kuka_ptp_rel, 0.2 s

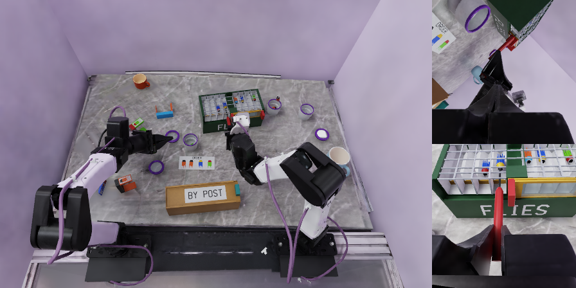R joints 40 106 40 51 31 8, 399 -70 101, 96 15 -22, 15 -99 -1, 12. L joints -4 77 38 -3 33 -98, 332 159 161, 59 -59 -55, 71 6 70, 0. Camera -164 16 965, 51 -3 -86, -1 -100 2

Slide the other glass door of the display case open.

R: PTP_REL {A1 0.10, A2 -0.39, A3 -0.33, A4 -0.09, A5 0.04, A6 0.01}
R: GRIP(0.0)
